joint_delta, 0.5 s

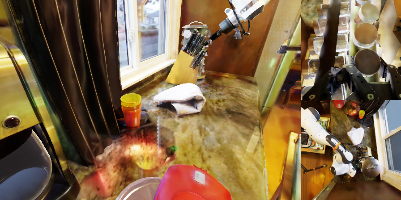R joints -22 18 -18 -100 61 132 -92, 648 -379 241, 69 16 -70, -26 96 -3, 44. Camera 207 594 376, 61 -63 -48, -72 -69 -1

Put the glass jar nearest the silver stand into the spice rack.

R501497500496502500499460
